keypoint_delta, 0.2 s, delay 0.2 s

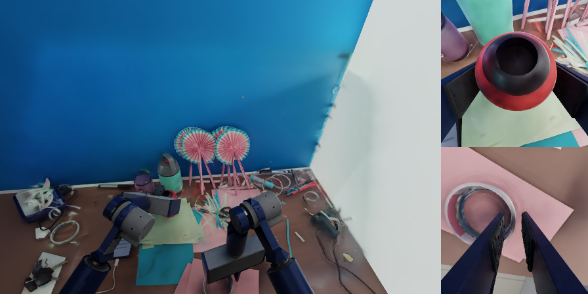R 35 673 234, -1 100 2, 94 0 34, 18. L -187 626 464, 13 76 63, 98 -1 -19, 71. Base. Camera 725, 0 63 78, 100 0 0

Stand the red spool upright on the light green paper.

R577449511467500489527501511 L490527482462501507542499493 B500500501
